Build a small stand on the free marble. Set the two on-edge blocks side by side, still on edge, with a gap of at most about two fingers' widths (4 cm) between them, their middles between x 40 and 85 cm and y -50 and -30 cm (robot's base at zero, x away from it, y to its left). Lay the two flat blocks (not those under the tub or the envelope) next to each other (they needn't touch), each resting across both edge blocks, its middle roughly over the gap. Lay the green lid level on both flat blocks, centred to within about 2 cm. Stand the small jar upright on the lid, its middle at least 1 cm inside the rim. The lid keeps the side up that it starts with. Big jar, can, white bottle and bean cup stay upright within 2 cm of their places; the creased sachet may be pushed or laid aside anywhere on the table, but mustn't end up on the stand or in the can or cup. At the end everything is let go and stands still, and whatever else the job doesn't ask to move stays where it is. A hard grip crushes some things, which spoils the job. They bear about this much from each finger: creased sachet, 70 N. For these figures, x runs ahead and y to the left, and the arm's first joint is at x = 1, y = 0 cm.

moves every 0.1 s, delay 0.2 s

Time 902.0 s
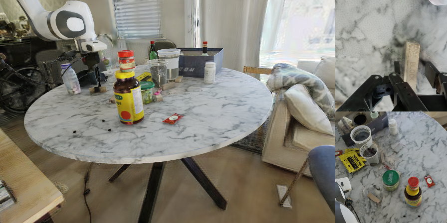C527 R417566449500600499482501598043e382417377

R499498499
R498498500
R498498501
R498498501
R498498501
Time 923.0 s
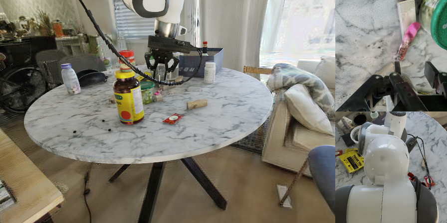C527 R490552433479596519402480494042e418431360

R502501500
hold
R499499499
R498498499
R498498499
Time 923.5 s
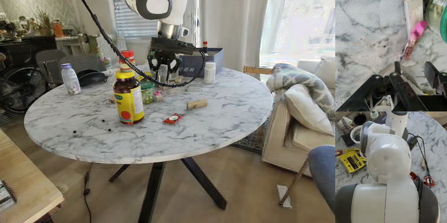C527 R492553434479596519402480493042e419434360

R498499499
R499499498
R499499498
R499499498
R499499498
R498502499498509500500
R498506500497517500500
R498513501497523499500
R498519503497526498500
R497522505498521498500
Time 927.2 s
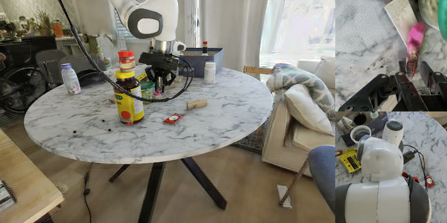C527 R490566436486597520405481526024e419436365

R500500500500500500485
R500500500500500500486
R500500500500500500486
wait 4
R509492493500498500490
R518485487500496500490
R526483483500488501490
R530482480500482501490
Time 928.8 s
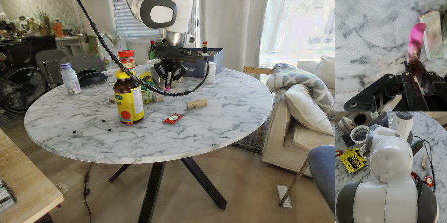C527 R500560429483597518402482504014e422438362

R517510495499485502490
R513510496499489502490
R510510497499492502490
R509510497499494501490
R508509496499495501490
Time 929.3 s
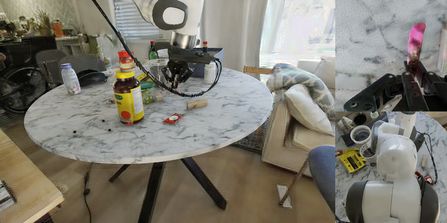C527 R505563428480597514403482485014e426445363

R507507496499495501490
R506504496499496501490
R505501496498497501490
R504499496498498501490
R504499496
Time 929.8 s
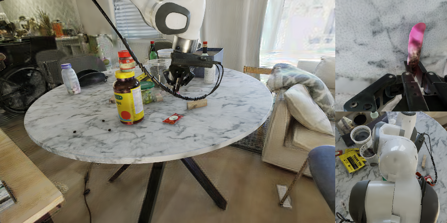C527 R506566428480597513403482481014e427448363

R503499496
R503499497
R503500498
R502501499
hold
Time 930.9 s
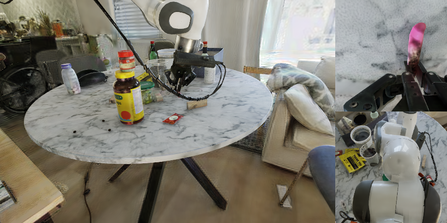C527 R507566427478597512404481479014e429451362

R499499500500500500519
R499499500500500500519
R499499500500500500511
hold
hold
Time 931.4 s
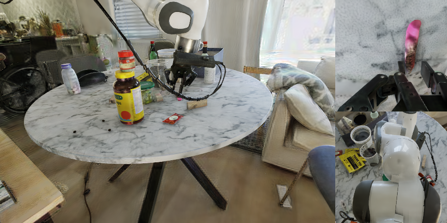C527 R507566427478597512404481479032e429451362

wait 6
R500487499501499500500
R502475498502498500500
R501472504507492499500
R500473509512487499500
R498483515515482499540
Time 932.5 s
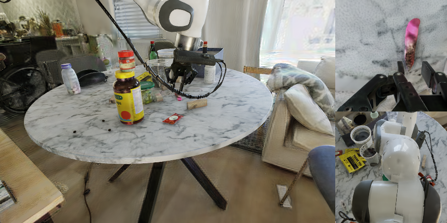C527 R508563427479597512404482479033e428450362

R496493517517481500540
R494499519519480501540
R494503521520480502540
R494506522520480503534
R496508524520480504525
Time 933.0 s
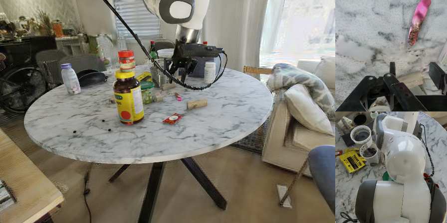C527 R507556433477595522410488458059e429448359

R497512526520481504515
R500514526520483504506
R502515523517486504500
R503516518513491503500
R504516515510494502500
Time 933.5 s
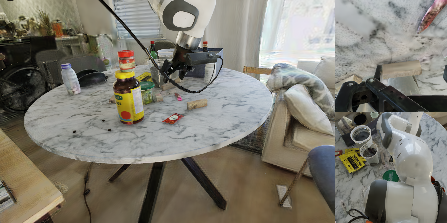C527 R503558439467589532423494437088e432454357

R504514512509496501500
R504512510507497501500
R503511509507498501500
R503511509506498501500
R502511509506498500500
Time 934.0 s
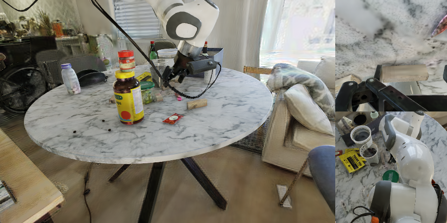C527 R503563442463586535426496432088e434461357

R503509509506498500500
R503507508506498500500
R505505508505498500500
R505504507505499500500
R505503507505499500500
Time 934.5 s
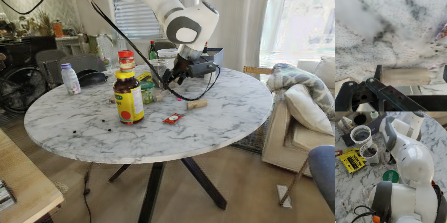C527 R502566443462585536427496432088e435463358

R504503506505499500500
R503503505504499500500
R502503503
R501502502
hold
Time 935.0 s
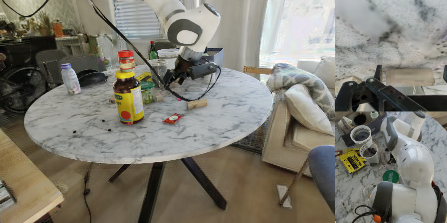C527 R503566444462584539427499431088e435465358

hold
hold
hold
hold
hold
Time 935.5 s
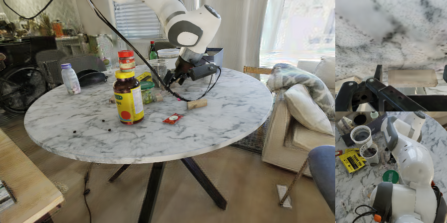C527 R503567445461583540428499431088e435466358

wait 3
R494499500
R489499501
R486499504
R485499507
R487497508
R491497506
R492497505
R493497505
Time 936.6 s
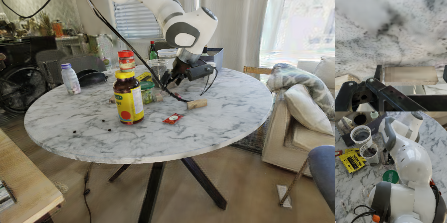C527 R500567447460583539429498430088e435466359

R492497506
R492497507
R493497506
R495497504
R496497502
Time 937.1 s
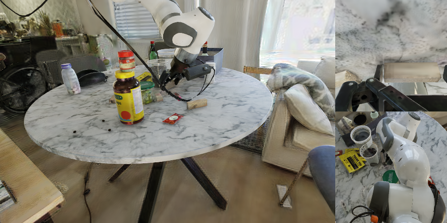C527 R498567449460583539429499429088e434465360

R497497501
R498497501
R498496501
R497497500
R496498499
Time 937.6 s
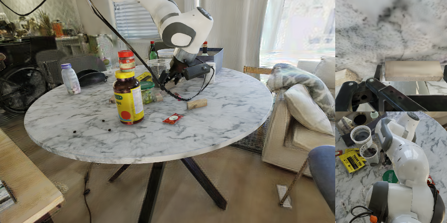C527 R498567450461583539429500430088e434464360

R496499499
R498500498
hold
hold
hold
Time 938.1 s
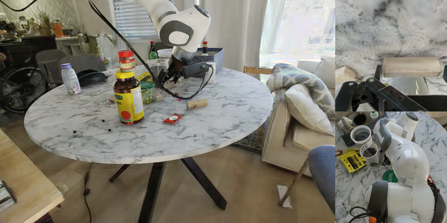C527 R497566450462584539428499431088e434461359

hold
R501501502
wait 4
R501501501500499499460
R501501501500499499460
R501501501500499499460
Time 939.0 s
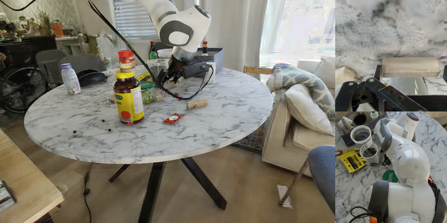C527 R496566450461583539428499431087e434461359

R501502501500499500460
R501502500500499500460
R501502500500500500460
R501502500
R501502500
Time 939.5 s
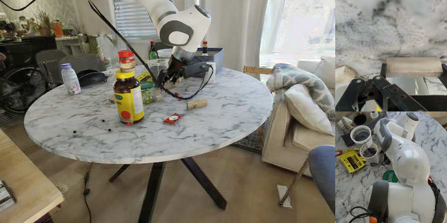C527 R496566450461583539428499431076e434461359

R501502500
R501502500
R505490494
R509478488
R511474474500503500490
R510472461499504500490
R507472451499505501490
R498477459499504502490
R494481458500504502490
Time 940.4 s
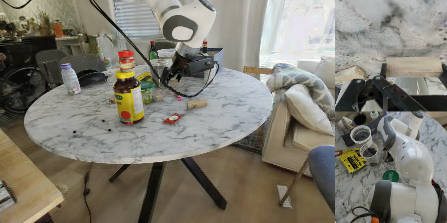C527 R503562445465584541425501434076e434459356

R491484457500505502490
R492485452500506502490
R492487461500505501490
R495487458501505501490
R498487457501506500490
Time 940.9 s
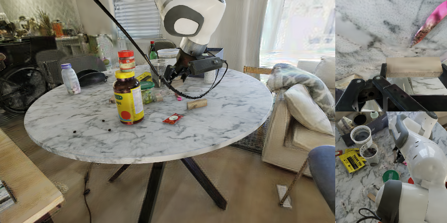C527 R506558431466584543421499439076e434452348

R501486453500507500490
R498488462500506500490
R501487462500506500490
R504487461501506500490
R509487457501507499490
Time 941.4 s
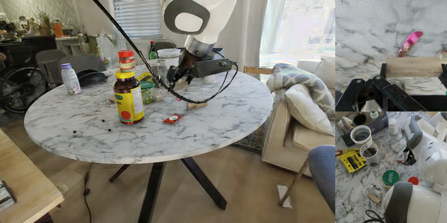C527 R510556417469584545416499446076e433447341

R505488466501505500490
R507488465501506500490
R509487466501506500490
R514486462501507500490
R510487470501505501490
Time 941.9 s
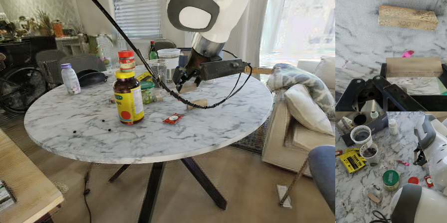C527 R517554404474584547412499453076e433445336

R513491470501505501490
R515496470501505501490
R518500468502506502490
R512500477502505502490
R508510485503503503490
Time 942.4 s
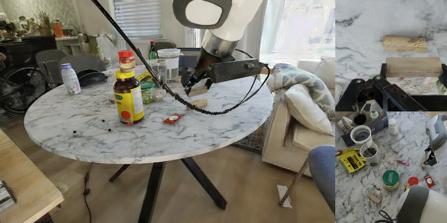C527 R524553392479585548409500459076e433445332

R503516493503502503490
R502520496503501502490
R501519497503501502490
R502514497
R503510498
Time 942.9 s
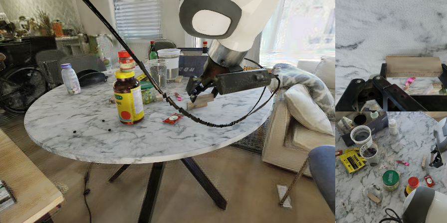C527 R527559386479585549407499463076e435450330

R503507499
R502506500
R501507500
R501508500
R502508500
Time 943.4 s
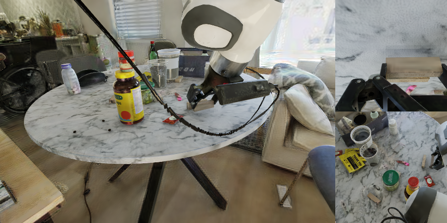C527 R527563386479584550407498464076e437453330

R502506500
R502503500
R502500500
R502499500
R502499500
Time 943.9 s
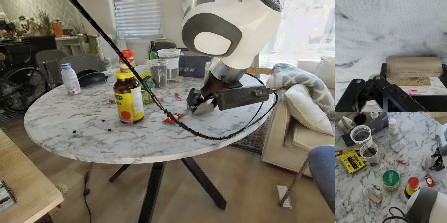C527 R527566386479584550407498464076e437455330

R502499500
hold
hold
hold
hold
hold
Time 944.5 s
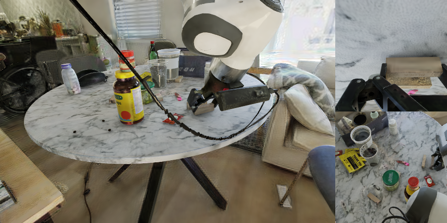C527 R528566386479584551407499464076e437455330

R499499500500500500514
R499499500500500500512
R499499500500500500512
R499499500500500500506
hold
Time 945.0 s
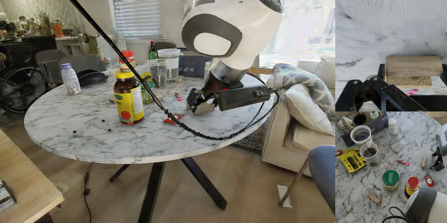C527 R528566386479583551407499464085e437455330

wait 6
R500488492
R500476485
R494458486495503498500
R485444490491507498500
R472448504487510498500
R463458516483513498500
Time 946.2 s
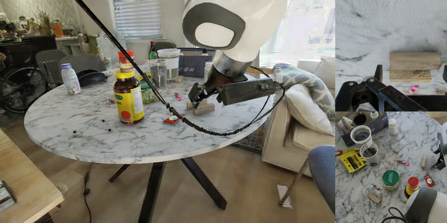C527 R530560384482585550406502465088e435451331

R460473519483512498500
R457482522482513499476
R457486520481513499476
R462488515482513499479
R461487515482512498489
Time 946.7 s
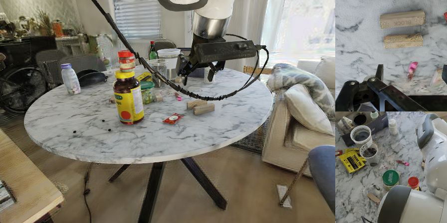C527 R522546393492592539403501476080e425432338

R460486515482512498500
R458486516482512499500
R468489509487510499500
R467491508488509499500
R465493506489509499500
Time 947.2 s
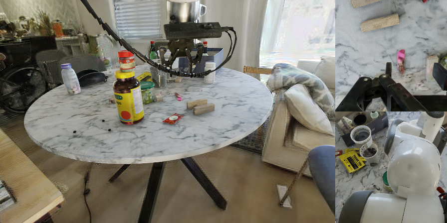C527 R508540404497598521401499490064e413421347

R459493509488509499500
R466494508490508499500
R463494508491507498500
R461495507491506498500
R456496507491506498500
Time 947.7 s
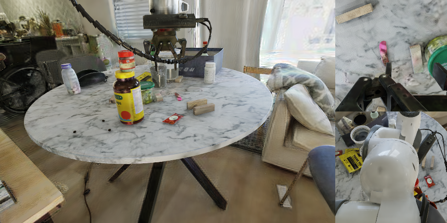C527 R497538410498599512400498497064e406416351

R464497504493505498500
R462498504494505498500
R460499502495505498500
R455500503495504498500
R464499501496503498500
